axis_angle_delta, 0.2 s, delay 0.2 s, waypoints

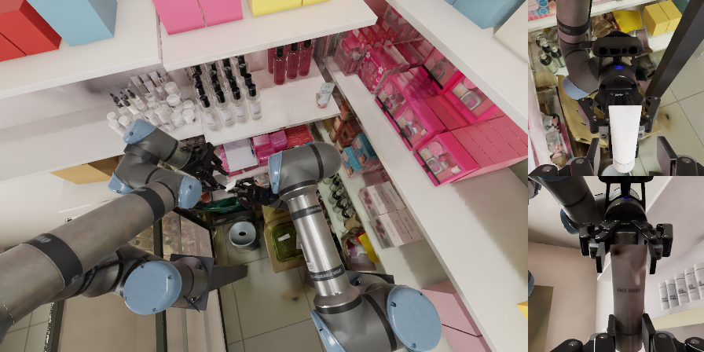R 339 195 -70, 0 84 54, 100 1 -1, 26. L 339 207 1, -5 -55 -84, -100 2 5, 53. Camera 76 2 650, 41 9 -91, 9 -99 -6

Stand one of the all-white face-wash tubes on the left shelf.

right position: -0.1 0.0 0.2; rotation: 0.69 -0.37 0.63 0.7; gripper: 0.0
left position: 0.1 0.1 0.0; rotation: 0.33 -0.66 0.68 0.8
